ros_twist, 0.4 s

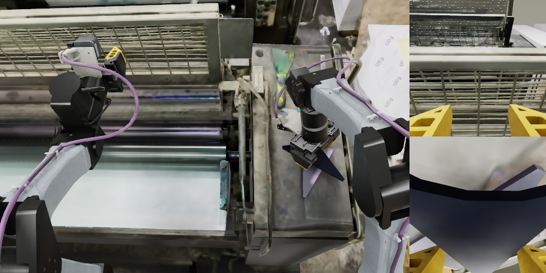R 337 -202 36, -19 -19 -96, 72 -69 -1, 56. L 485 288 258, 100 -3 -6, -3 -100 4, 43. Camera -5 -6 854, 43 9 -90, 4 -100 -8

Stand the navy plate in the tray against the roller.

right_twist: {linear: {x: -0.008, y: 0.074, z: 0.046}, angular: {x: 0.20, y: 0.08, z: -0.12}}
right_gripper: {position: 0.016}
left_twist: {linear: {x: -0.096, y: -0.059, z: -0.038}, angular: {x: -0.22, y: 0.16, z: -0.05}}
left_gripper: {position: 0.044}
